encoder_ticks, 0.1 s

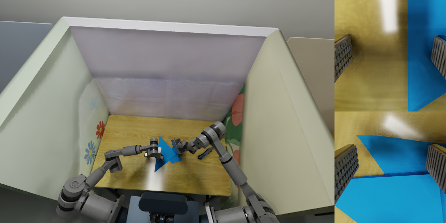R joints -139 -106 -67 100 69 1 33, 457 -44 23, 29 11 -95, -82 -48 -31, 63. L joints 30 100 -41 -84 -48 109 -77, 366 109 10, 1 5 -100, -10 -99 -5, 71. Camera -82 -10 1306, 56 4 -83, 8 -100 1
472,841,1287,3189,2831,2057,2424,63,2394,3191,1583,1096,1500,3287,1171,71

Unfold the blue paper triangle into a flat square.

469,844,1290,3188,2768,2040,2480,62,2394,3191,1583,1096,1500,3287,1171,70
